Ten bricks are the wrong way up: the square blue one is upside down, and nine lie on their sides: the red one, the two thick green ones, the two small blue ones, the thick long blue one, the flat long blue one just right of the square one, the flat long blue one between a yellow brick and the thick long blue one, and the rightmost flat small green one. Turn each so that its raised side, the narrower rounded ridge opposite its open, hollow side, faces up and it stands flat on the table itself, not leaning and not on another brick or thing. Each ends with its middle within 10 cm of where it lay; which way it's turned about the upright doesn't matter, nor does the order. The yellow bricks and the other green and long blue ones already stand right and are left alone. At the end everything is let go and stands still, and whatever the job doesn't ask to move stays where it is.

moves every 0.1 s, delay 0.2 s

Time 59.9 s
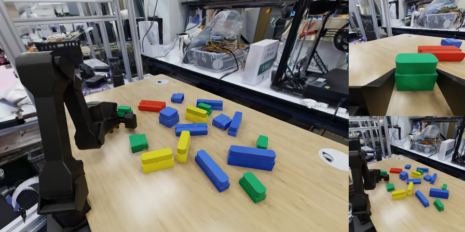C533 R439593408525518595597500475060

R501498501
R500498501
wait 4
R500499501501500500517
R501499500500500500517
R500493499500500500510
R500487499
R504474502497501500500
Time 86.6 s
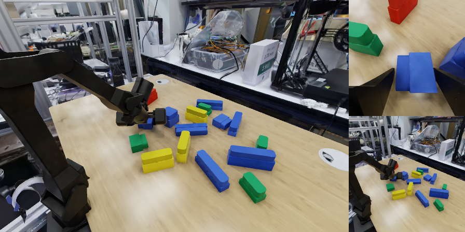C533 R464594393500572569600499500068

R499479499480477475500
R499489499478474474500
R499496499477471475506
R500499499476471476506
R500500499475469478508
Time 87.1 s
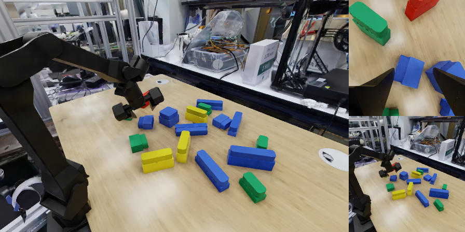C533 R464585393508587548588471538069

R500501499475468479500
R501501499475467481507
R500503498475467482500
R500504498476468485500
R501504499477470486500
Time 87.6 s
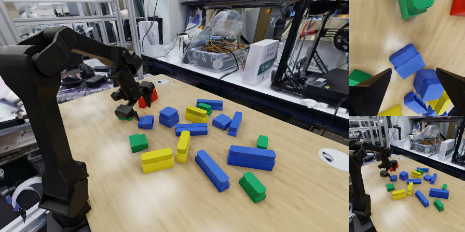C533 R464586392522596517540475588080

R501505499483479491500
R500504500489487495500
R500502501496495498500
hold
hold
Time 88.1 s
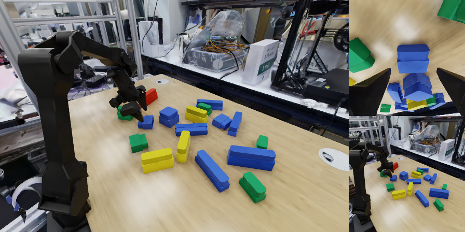C533 R464588392534594500500499600081

hold
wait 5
R502510500
R504520500
R504523501
R504520501
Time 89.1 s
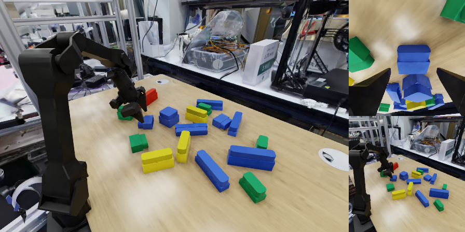C533 R464590392535594500499500600081

R502512501
R501507500
R500504500500500500473
R501504499499500500473
R500502500499500500486
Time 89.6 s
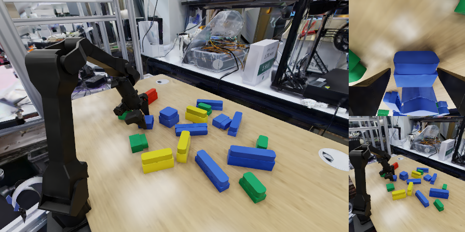C533 R466597392535594500500500600075

R500502500500500500495
R500501500500500500495
R499502499499500500495
R500501500500500500505
hold
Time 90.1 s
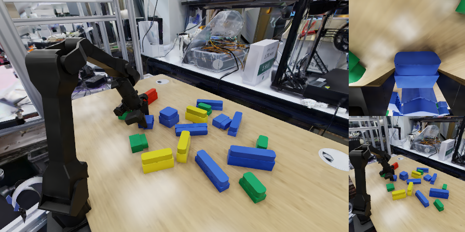C533 R466597392535594500499500600060

hold
R498493500
R497484500501501500500
R502475511511511501500
R507471520520520502500
R514476528527527503500
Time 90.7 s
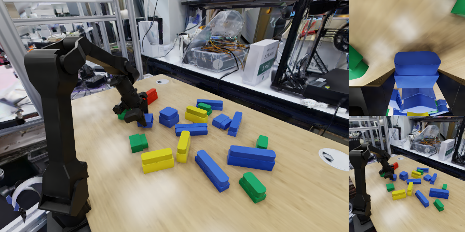C533 R465594393535594501501499600060

R516484531529528504500
R519491533531530506500
R520492533533530508500
R521494532533529510500
R522495532533528511500
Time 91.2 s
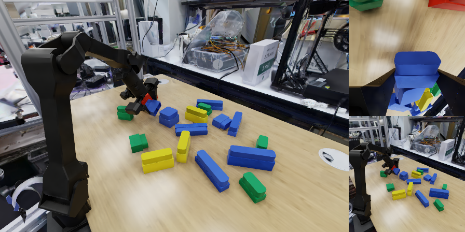C533 R472587407536589527547458578060

R522497533533527512500
R522498534534526513500
R522499532533523515500
R522499532533521515500
R522500533534520517500
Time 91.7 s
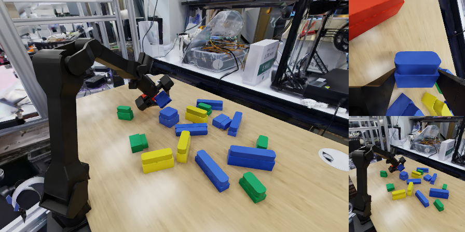C533 R482586422540575552579443521060

R523501533536519518500
R522502532535516518500
R522504530532514517500
R517506525525510514500
R513508519520506511500
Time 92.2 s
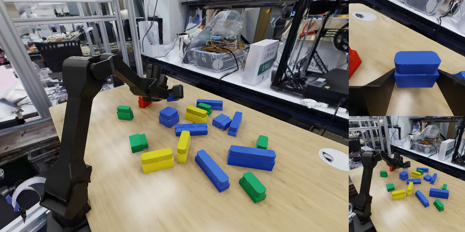C533 R494589439546547575589478460060

R507508512511503506500
R503507506505501502500
R501502502
hold
hold
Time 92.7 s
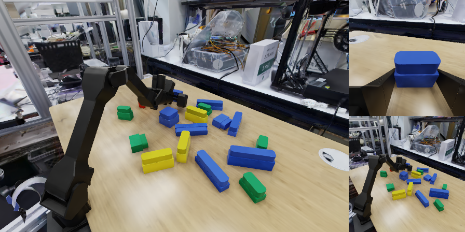C533 R499594446547536580586501449060

R501498500
hold
R500498501
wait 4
R500499500500500500517
R500498500500500500517
R498492498500500500510
R497483495
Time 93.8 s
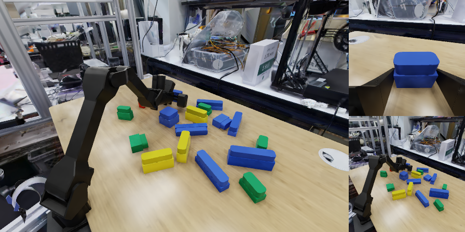C533 R499594446547535581586501449073

R497470481498501504500
R498460469496502507500
R505468453492505516500
R511481442489507522500
R516496434488510529500
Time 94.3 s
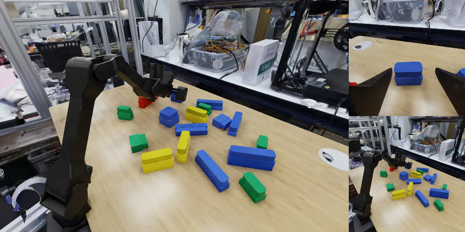C533 R498581438547541578585504447076

R518502432489512532500
R519506435491514533500
R519507438492515533500
R518510441494517533494
R518511442495518533494
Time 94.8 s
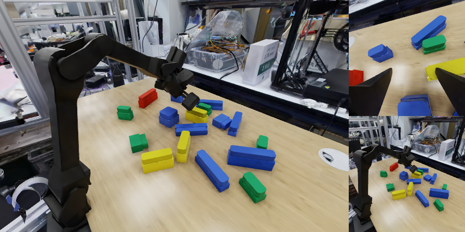C533 R507579406531575559562531428076

R517513446497518531500
R516512450498517529500
R511509466499513521500
R506505479499508513500
R501502493499503505500
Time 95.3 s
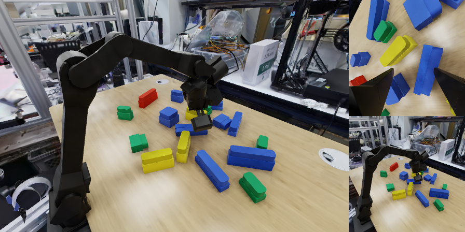C533 R516583379504588548515547413070

R500500498
hold
hold
hold
hold
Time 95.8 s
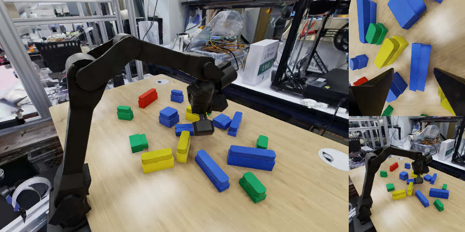C533 R516584376500588547508547412070

R500510502
R500521504
R500523504
R500520504
R500513503
R500508502
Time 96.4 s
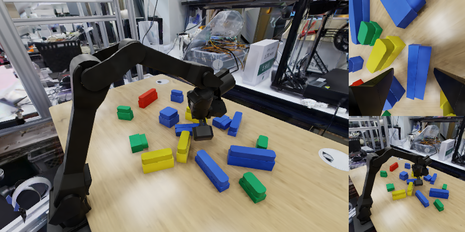C533 R516590377500588547507547412070

R500508499500500500478
R500510497500500500478
R500507498500500501478
R500502499500500500495
R500500500500500500492
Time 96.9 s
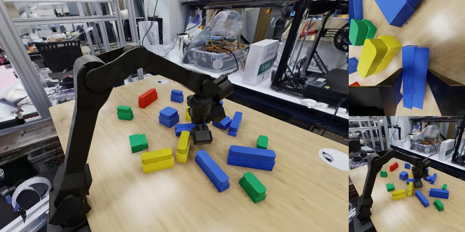C533 R516595377500588547507547412041

hold
hold
hold
R500493498500500500507
R500486496
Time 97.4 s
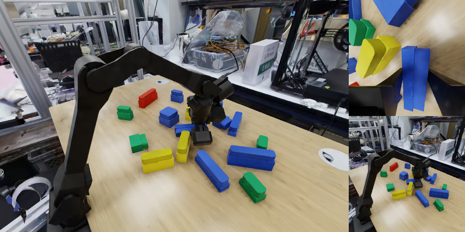C533 R516595377499588547507547412038

R499466493500497497500
R498450490499494494500
R496447492497484484500
R494454495496476477500
R492468500493469472500
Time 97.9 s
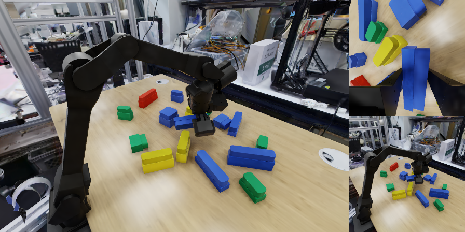C533 R516581375502589546516545412038

R493477502492468471500
R494486503491469472500
R494491504491471473500
R494495505489470472500
R493497506487469470500
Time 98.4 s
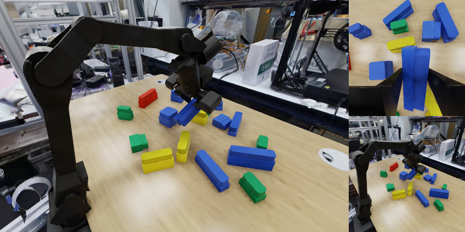C533 R513568375518589543569520431038

R494499506486470471500
R495502505486473473500
R495507506485473473500
R494510508484472472500
R494520508482473472500
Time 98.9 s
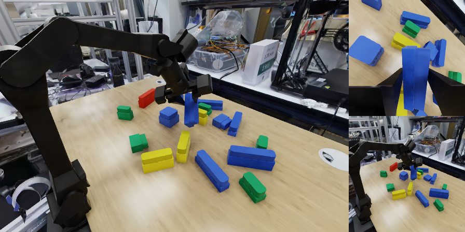C533 R510568378539583540592465483038

R495526508481474472500
R497540508485480478500
R498547507489485484500
R500544504494493492500
R501535502497498496500
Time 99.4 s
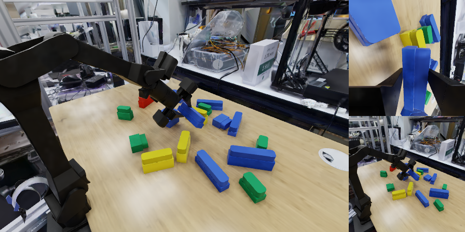C533 R508581382555573540565432534038

R501522501
R501514500
R500505500
R500502500
hold
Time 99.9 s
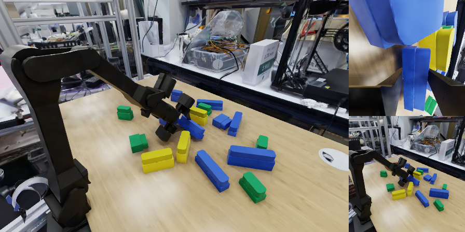C533 R508594383558571540559430540038

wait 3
R499502499500500501514
R498502499500500500507
R495502496
R492501495500500500495
R490497494501500500508
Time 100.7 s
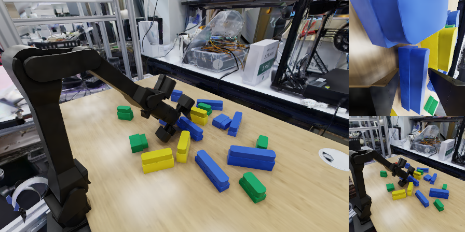C533 R507595382558571540559430540047

R489495494500500500507
R494496496
R498498499
hold
hold
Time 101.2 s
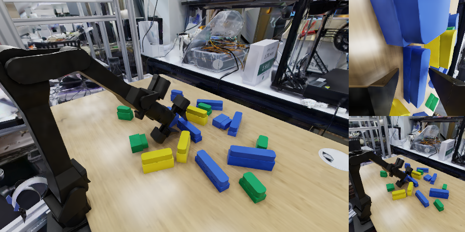C533 R503594380558571540559430540052

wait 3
R497493497
R493488495501500501500
R501475495505506508500
R509469495509512514500
R528472502514519520494
R540484507515522524494
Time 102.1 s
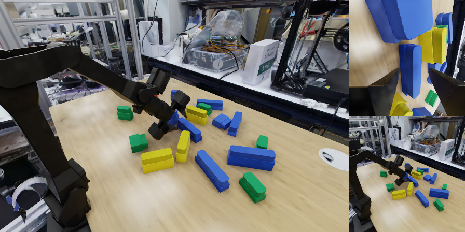C533 R503587378555574539566433534052

R547493511516524526485
R547497513515525525487
R547499514514525524481
R546501513514524524493
R544504512512523522492
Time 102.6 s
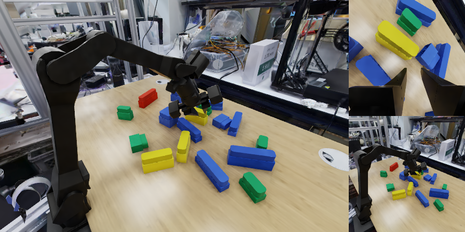C533 R524581383539584538592463486025

R541506512511523521506
R527507509507515514500
R515507505505508508500
R506506502501503503500
R502503501
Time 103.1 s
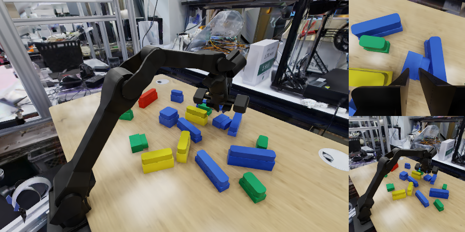C533 R542584388526588541586498449016

hold
hold
R499502501
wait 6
R501505501
R501511503
R502514504
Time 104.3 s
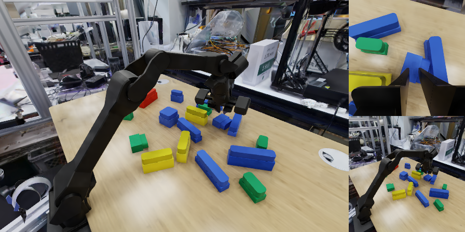C533 R543585389525588540585500447016

R501513503
R502512502
R502508501
R501505501
R496504497
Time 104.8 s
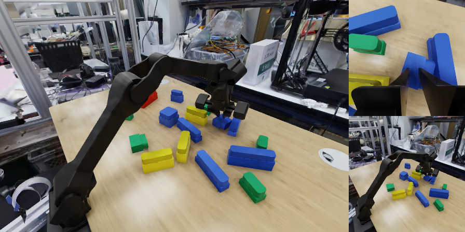C533 R544591390525588541585500448016

R491503492
R490503490
R490504490
R490503489
R489504490
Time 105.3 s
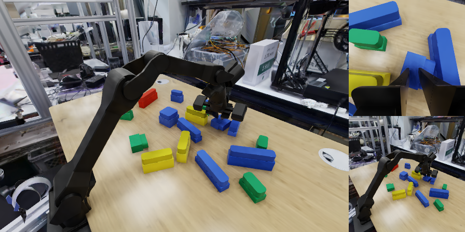C533 R542591388526587541585499447016

R489504490
R489502490
R489505490
R490504491
R489503491
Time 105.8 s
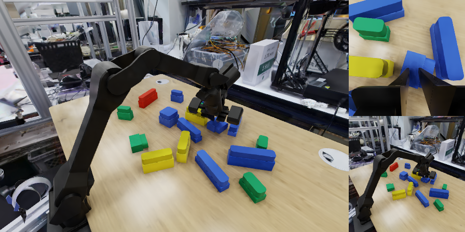C533 R536591383526587541585499447016

R490502491
R493503493
R494504494
R494503494
R492503493
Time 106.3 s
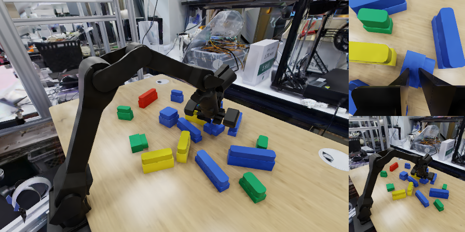C533 R533591380527587541585499447016

R493503493
R494503494
R496504496
R498503498
R499491499
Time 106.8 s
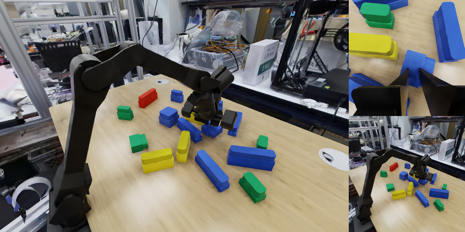C533 R530591377527587541585499447016

R498480498
R500482499
R501491500
hold
hold
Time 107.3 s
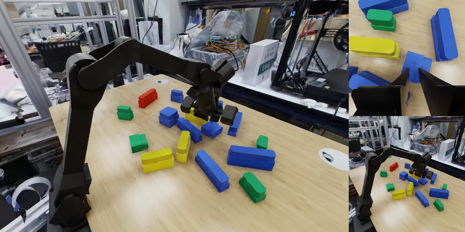C533 R529587377526588541585500447016

hold
R499493500500501501500
R500486499499503502500
R501493496496513505540
R501503494494524507540
R501510495495522505540
R501510497497514502525
